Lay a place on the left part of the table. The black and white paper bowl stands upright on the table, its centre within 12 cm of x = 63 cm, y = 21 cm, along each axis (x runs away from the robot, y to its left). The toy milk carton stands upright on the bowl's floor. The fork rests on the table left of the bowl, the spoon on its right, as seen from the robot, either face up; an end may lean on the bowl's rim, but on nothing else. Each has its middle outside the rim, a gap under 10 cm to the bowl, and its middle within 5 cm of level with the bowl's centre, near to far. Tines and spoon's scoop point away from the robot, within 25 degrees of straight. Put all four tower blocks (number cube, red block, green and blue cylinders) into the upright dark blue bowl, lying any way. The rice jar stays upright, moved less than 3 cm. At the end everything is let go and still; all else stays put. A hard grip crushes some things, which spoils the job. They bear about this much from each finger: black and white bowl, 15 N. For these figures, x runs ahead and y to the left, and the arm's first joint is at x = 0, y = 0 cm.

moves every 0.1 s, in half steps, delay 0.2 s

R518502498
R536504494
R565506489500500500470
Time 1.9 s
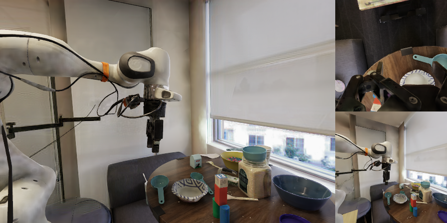C505 R485546386493599486470511595088e382486351

R593506483501500498470
R609506479501500498473
R619506476503500491483
R620506476507500481492
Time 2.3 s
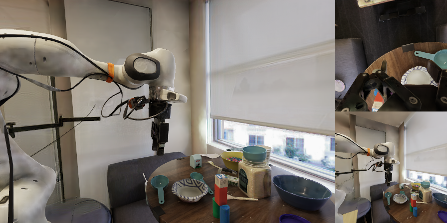C505 R493548385493599487471510595066e386485352

R618504478509500475500
R612502476511500468500
R610500475513500462500
R606502475516500459500
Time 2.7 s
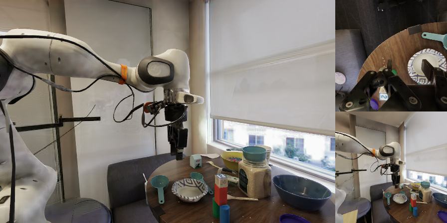C505 R512550383505600494474507596058e393484354

R600506475516500459500
R566508481512500470500
R558508484513500475500
R553508489513500475500
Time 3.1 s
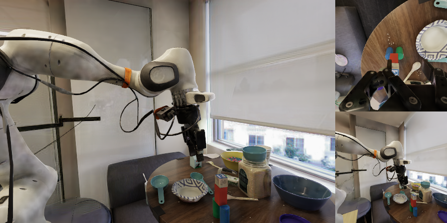C505 R526551380522597500477505597058e394484353

R554506491515500476500
R539506492513498481500
R532512494509498486500
R527514495508498488500
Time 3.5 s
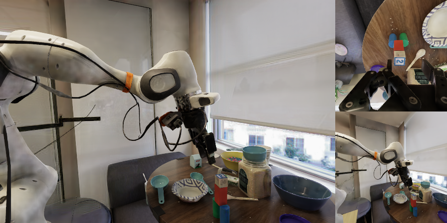C505 R533552379532594505478503598058e395484353

R527516497508498488500
R525516496508498490500
R523514495505498491500
R518510496505498493500
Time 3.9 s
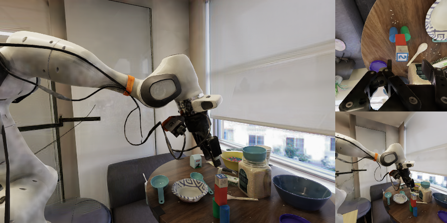C505 R536553378536593507478501598058e395484353

R513512498505498493500
R511514498504498495500
R510514497504498495500
R508510496
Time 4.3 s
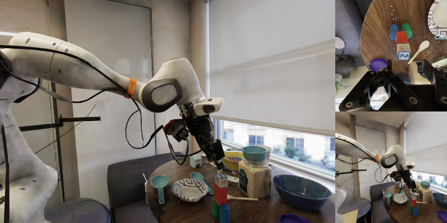C505 R538555378538592507479501598058e396484353

R505506498
R505502498
R505500498
R503500497
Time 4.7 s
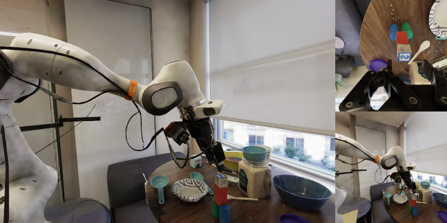C505 R539557378539592507479501598058e397484353

R503500497
R503500497
hold
hold
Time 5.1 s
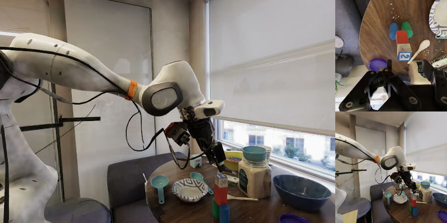C505 R539557378540591509478500598058e397484353

hold
hold
hold
R503510503
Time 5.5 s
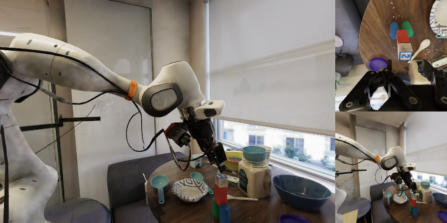C505 R539557378540591509478500598058e397484353

R511522506
R518538508500498500500
R524548510
R526554511
R524554510
R519546507
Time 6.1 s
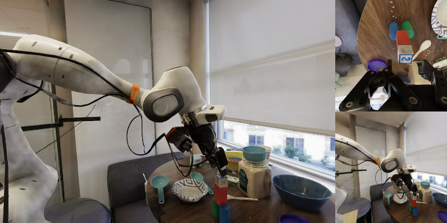C505 R542563379540591509477500597058e400484354

R515540505
R511524506499498502460
R507514505499498502460
R505504504500498500460
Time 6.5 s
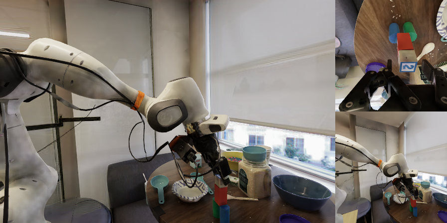C505 R543569379540591509477500597050e403484355

R505500504500500500460
R505500504500500500464
R505500504500500500470
R505500504500500500470
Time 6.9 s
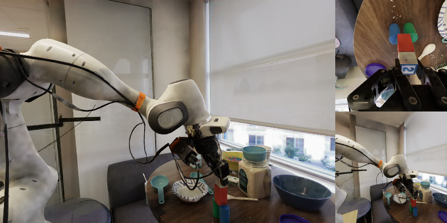C505 R543569379540591509477500597031e404484355

R505500504500500500470
R505500504
R503500503
R503500503
hold
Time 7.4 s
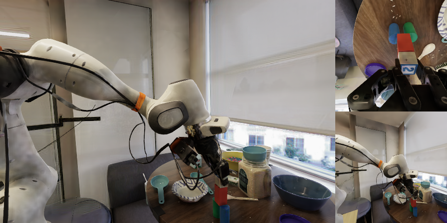C505 R543569380540591510476500597031e404484355

R500486500
R494470498
R513464500501496498490
R528462504501492498490
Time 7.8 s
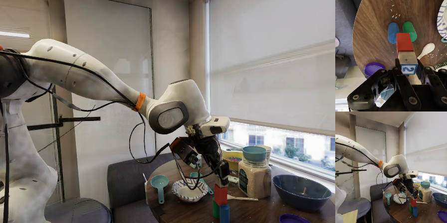C505 R544568380540591510476500597031e404484355

R552478510501486498490
R572496512501484496490
R588510516499482496490
R600518518498480493490
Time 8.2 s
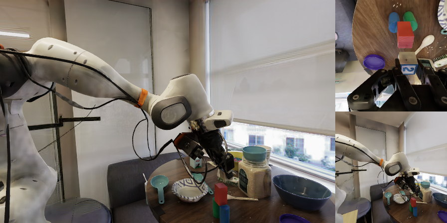C505 R551564382543589513471500596031e409484356

R607518520499480491490
R607516520499480491490
R610514519500480489490
R610512519500482489490
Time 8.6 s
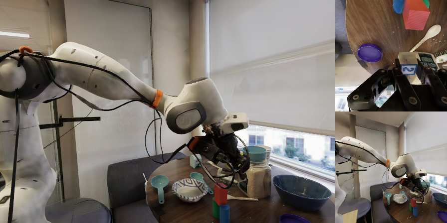C505 R563567384545588517463501593031e419486359

R608510518500482487490
R610510517498482487490
R611510515498482487490
R612510513498482487490
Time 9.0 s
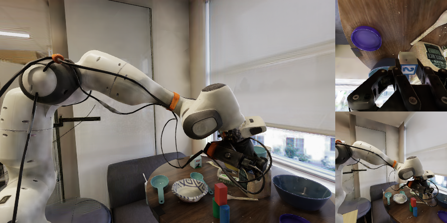C505 R577570388548585521455503589031e431491364

R611510515500482487490
R613510516501482485490
R612508518501482485490
R612508518501482485490
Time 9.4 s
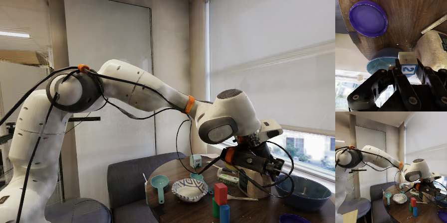C505 R591572390551583524447507585031e443497367

R614508519501482485490
R614508519501482484490
R615508517503482484490
R615508517503482484490
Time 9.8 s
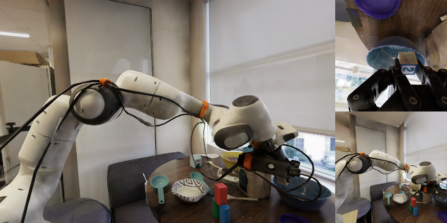C505 R607575393554579528440513579031e456507368

R607516516503484486490
R596526516503486491490
R577542516504490495490
R561548515505494498490
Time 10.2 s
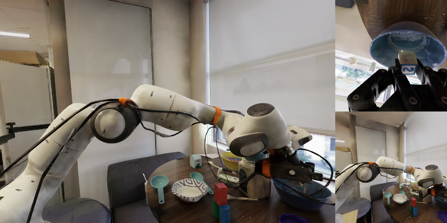C505 R619579396557576531436518575031e465517368

R547546510505496498490
R538536507504496499490
R531524502
R524508498
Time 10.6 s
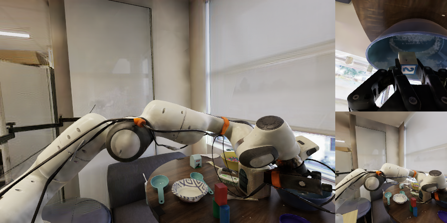C505 R625589399557576532435518573031e472528369

R518504496
R515502494
R513502494
R511504493
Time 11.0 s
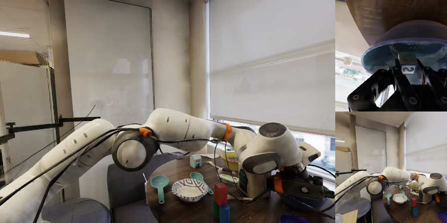C505 R628592400558575532435519573031e474534370

R511506491
R511506491
R510502491
R506496489
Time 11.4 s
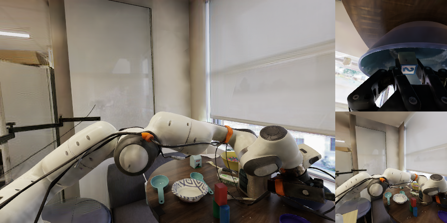C505 R629595401558575533434519573031e475536370

R504490489
R502486488
R502486488
R502488488
